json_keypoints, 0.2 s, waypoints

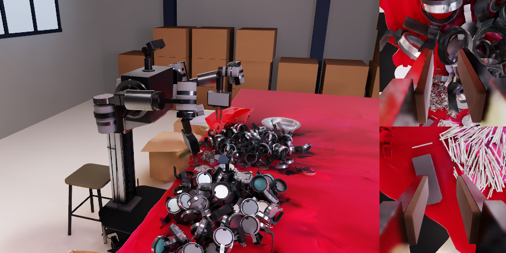R 311 -86 55, 14 27 -95, 63 -77 -13, 21. L 352 236 195, 0 0 -100, 100 0 0, 17. Camera 856 -1677 856, -32 88 -34, 94 34 0
{"right": {"points": [294.7, -118.3, 169.5, 298.2, -70.6, 57.5, 323.8, -102.0, 52.4]}, "left": {"points": [352.1, 236.1, 314.8, 370.9, 236.0, 194.8, 333.5, 236.0, 194.7]}}

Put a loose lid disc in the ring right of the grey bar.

{"right": {"points": [278.6, -76.0, 168.2, 278.4, -19.7, 60.2, 313.8, -41.4, 56.8]}, "left": {"points": [352.1, 236.0, 314.8, 371.0, 235.8, 194.9, 333.4, 235.8, 194.8]}}
